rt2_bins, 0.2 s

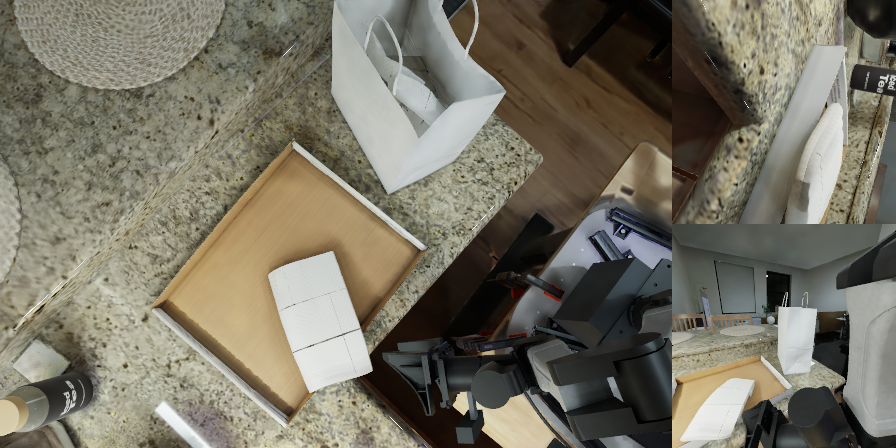R 283 308 70, 63 63 -44, 25 38 89, 74. Camera 422 309 1066, 8 -11 -99, -78 -63 0

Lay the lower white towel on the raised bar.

0 137 139 125 141 119 128 0
